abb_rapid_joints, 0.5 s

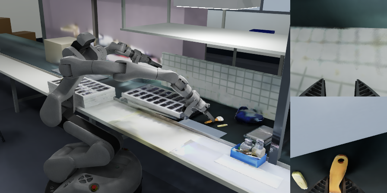R joints 45 4 -124 -33 -65 33 -10, 778 116 49, 53 44 -73, -64 77 0, 18. L joints 117 28 -89 -165 53 -23 -70, 298 560 228, 67 58 -46, -72 67 -20, 43. Camera 974 -1606 810, -32 88 -34, 94 34 0
T_ROB_R: MoveAbsJ [45.5,3.9,-123.5,-32.6,-65.3,33.3,-10.0], vmax, fine, tool0;
T_ROB_R: g_MoveTo 18.0;
T_ROB_L: MoveAbsJ [117.4,27.7,-89.1,-164.5,53.1,-23.3,-70.3], vmax, fine, tool0;
T_ROB_L: g_MoveTo 43.1;

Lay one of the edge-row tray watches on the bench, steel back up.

T_ROB_R: MoveAbsJ [44.7,4.0,-123.6,-32.1,-65.5,32.7,-10.3], vmax, fine, tool0;
T_ROB_R: g_MoveTo 31.2;
T_ROB_L: g_MoveTo 43.2;
